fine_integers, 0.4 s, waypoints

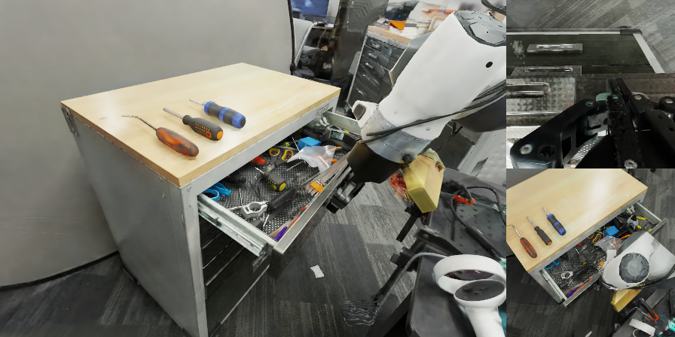R 377 208 -88, 26 -2 -97, -1 100 -2, 0. Camera 293 609 253, 48 -66 -58, -77 -63 7
37670,20794,-8788,-246,28766,-256,8

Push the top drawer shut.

46256,21324,-8788,-402,28807,63,5
